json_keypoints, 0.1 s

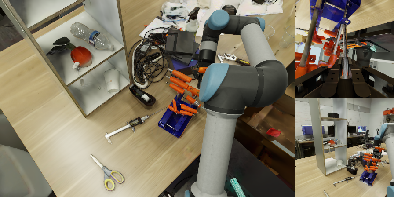R 456 -277 186, -57 74 -36, -74 -65 -17, 10. Camera 214 228 1048, 36 -28 -89, -64 -76 -2
{"arm": {"points": [524.3, -366.0, 229.7, 467.7, -267.4, 188.6, 445.3, -287.0, 183.5]}}

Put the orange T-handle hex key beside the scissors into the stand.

{"arm": {"points": [519.9, -373.2, 221.9, 460.8, -275.4, 184.0, 446.0, -288.2, 179.3]}}
